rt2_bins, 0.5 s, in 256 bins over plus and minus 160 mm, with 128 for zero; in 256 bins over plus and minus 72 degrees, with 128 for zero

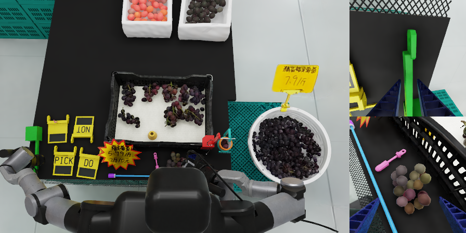R 228 -68 72, 37 65 -67, 87 -49 1, 102. L 256 692 33, 12 21 -97, -9 98 20, 30. Camera 79 -8 1394, 29 -1 -96, 1 -100 2

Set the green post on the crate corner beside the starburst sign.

0 128 128 128 128 128 128 1 129 129 123 127 128 128 255
